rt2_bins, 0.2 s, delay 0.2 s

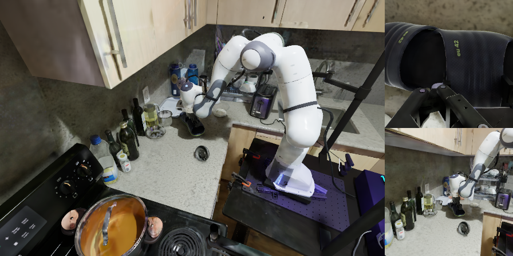R 576 -155 67, 4 -33 -94, -84 50 -20, 60. Camera 120 721 816, 37 -69 -62, -88 -47 0

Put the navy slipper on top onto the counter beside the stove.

0 121 131 129 128 128 128 198
